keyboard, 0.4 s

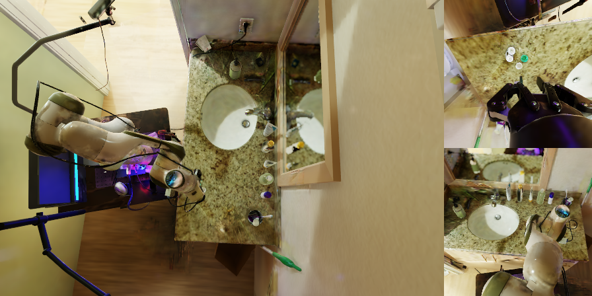R -117 1165 38, 16 99 -2, 19 -1 98, 44. Camera 1311, 0 98 19, 100 0 0

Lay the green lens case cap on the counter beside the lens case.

esc
